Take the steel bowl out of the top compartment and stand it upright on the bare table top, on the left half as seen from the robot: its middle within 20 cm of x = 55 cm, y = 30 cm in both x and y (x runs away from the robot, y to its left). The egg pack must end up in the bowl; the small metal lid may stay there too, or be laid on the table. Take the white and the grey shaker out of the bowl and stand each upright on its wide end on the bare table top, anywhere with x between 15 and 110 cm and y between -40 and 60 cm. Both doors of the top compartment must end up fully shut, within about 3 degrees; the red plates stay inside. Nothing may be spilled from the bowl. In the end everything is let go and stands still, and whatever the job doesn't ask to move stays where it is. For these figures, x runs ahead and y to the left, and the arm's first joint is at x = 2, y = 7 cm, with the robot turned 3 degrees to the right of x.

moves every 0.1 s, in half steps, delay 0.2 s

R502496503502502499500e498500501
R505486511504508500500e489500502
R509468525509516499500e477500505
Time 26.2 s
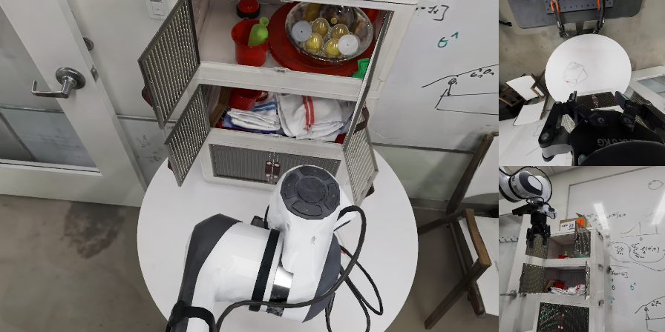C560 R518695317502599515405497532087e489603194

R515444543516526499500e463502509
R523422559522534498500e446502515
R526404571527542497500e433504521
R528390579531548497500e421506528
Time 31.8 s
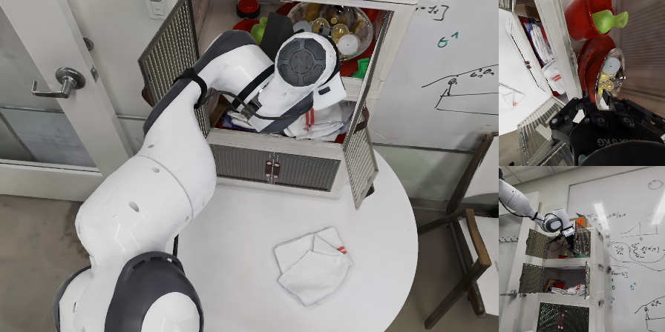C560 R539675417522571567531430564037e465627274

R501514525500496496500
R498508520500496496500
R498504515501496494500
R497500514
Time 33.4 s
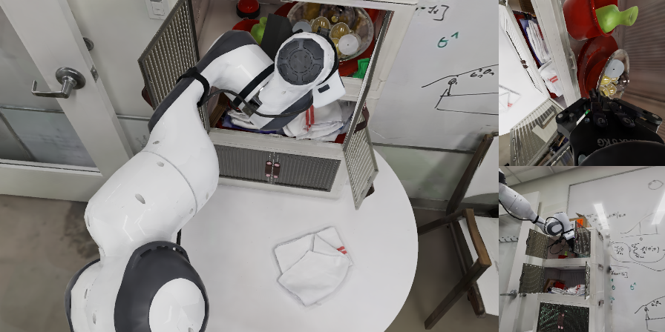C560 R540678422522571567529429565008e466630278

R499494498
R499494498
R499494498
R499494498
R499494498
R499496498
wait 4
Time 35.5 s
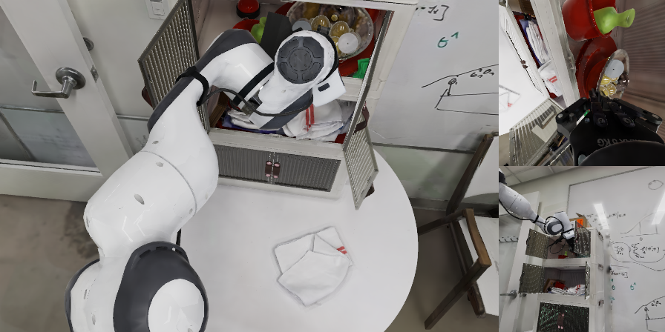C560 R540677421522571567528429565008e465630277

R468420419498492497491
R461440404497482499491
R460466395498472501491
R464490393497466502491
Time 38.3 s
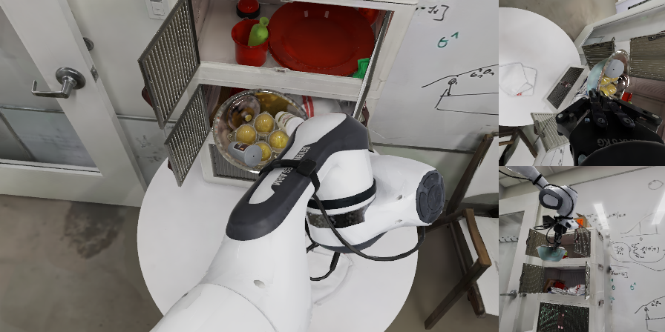C560 R520685357456572554456430556008e480600231

R488578484503472501491
R484582486503472498491
R479592485502470496491
R482578490502476496491
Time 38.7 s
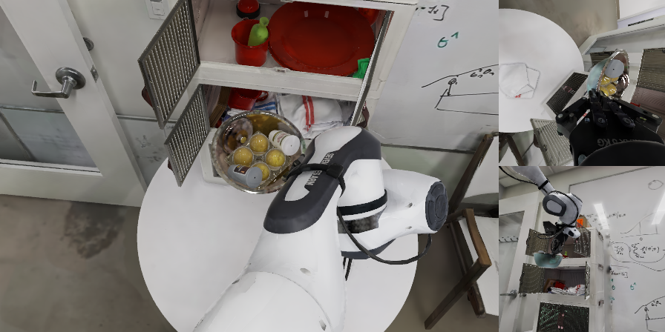C560 R520696354449572548449430550008e489600234

R481582493502476496491
R480584494504476495491
R477594493504476495491
R476578496504480495491
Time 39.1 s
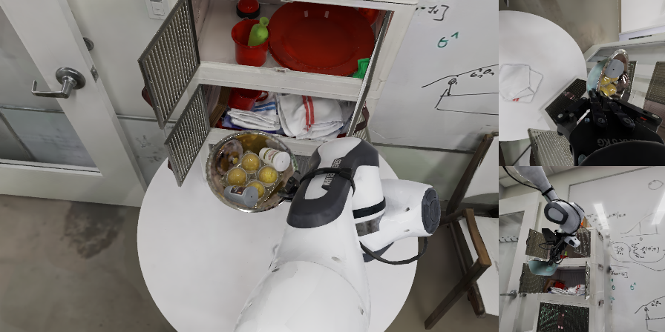C560 R518707351445572542444431546008e497600237

R473580495505480497491
R471582495504478495491
R468590494504476495491
R469576496504480495491
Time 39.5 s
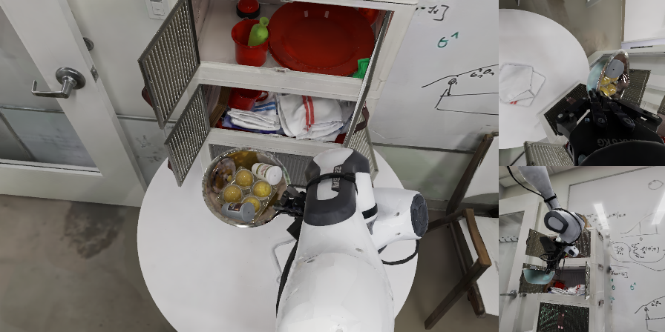C560 R516720349442573536438432540008e509602241

R467578497505480497491
R465582496505480497491
R462590493507478496491
R466574495505480497491
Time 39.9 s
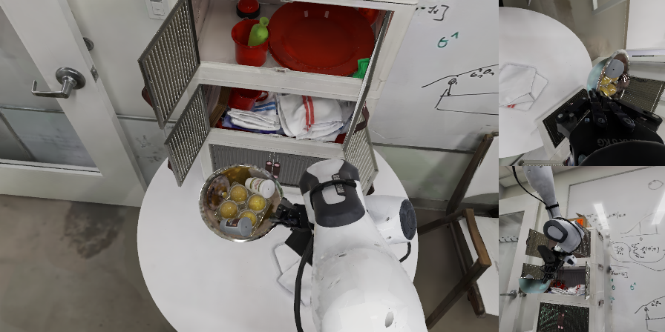C560 R514732347441575530434434535008e520606244

R469578491505480497491
R473582491505480497491
R475588490505480497491
R475572494505482497491
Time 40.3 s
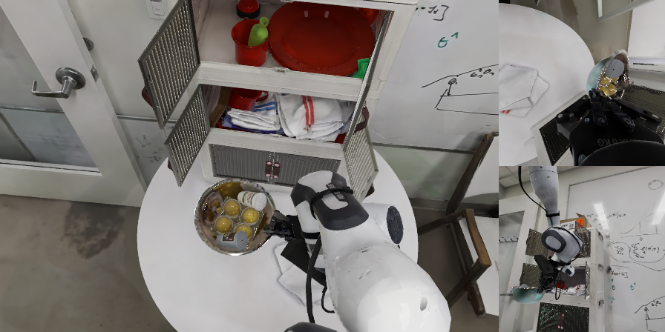C560 R511743344439575526431434530008e528610248

R477574493506482499491
R480576494506482499491
R482584490506482499491
R482570494506484499491
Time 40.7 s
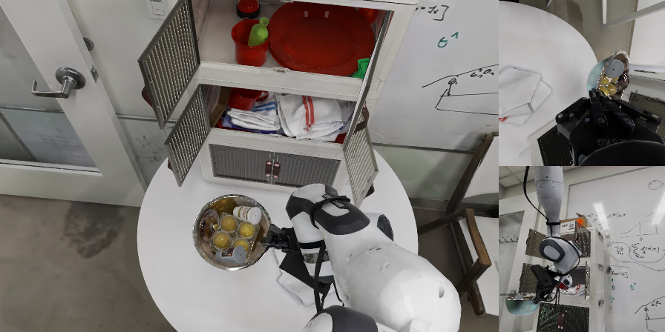C560 R509757340439576520428435525008e537618253

R484572493506486499491
R487574491507486500491
R490582487507484500491
R489568490507486500491
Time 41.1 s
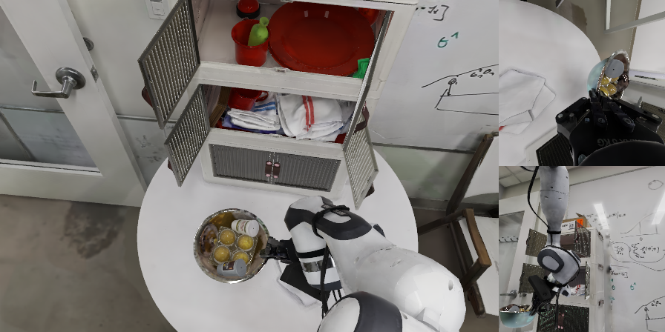C560 R509769337438577517426436521008e544625257

R487572494507486500491
R485576495506486499491
R485584495506484499491
R483570499506486499491
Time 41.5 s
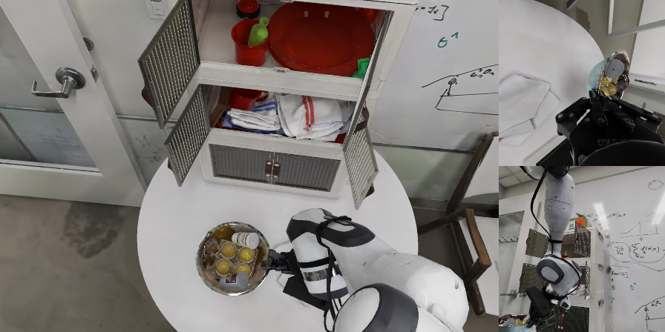C560 R510780333437576514426435518008e549634260

R480574506507486500491
R477578512507486500491
R475584513507486500491
R475572516507488500491
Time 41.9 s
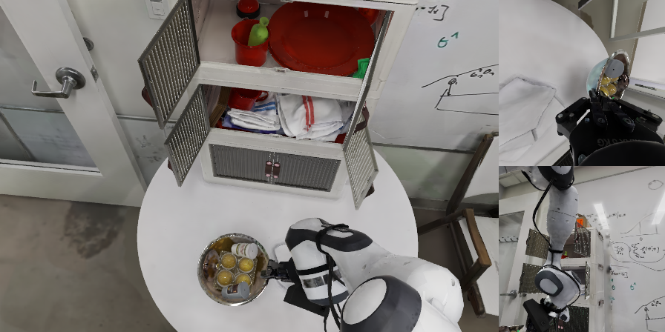C560 R510792330437577511425436514008e553643264

R473566517507490500491
R475556520507490500491
R477548519507490500491
R477540519507490500491
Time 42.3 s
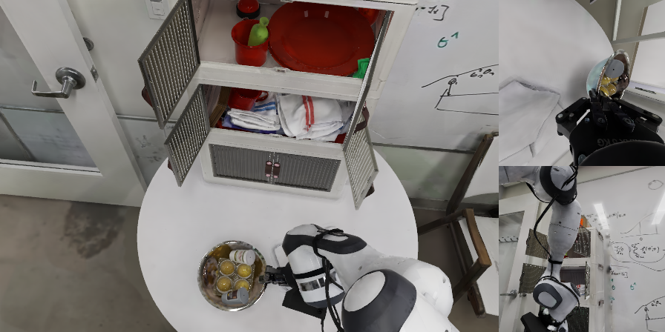C560 R509804330436577509424436512008e555653269

R478532518507492500491
R478524518504492500491
R479518515504492500491
R479516515504492500491
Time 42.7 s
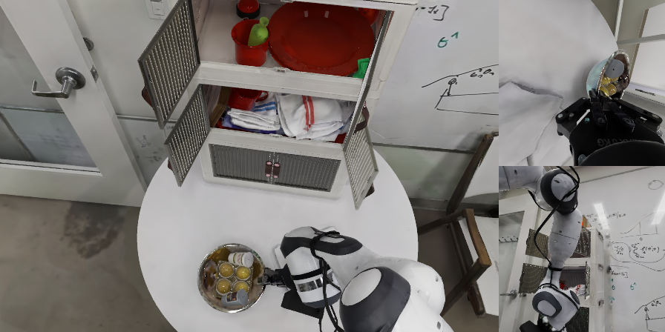C560 R508811331436576508424435510008e556659271

R478514514506492501491
R477512512506492501491
R478510509506494501491
R478506509506494501491
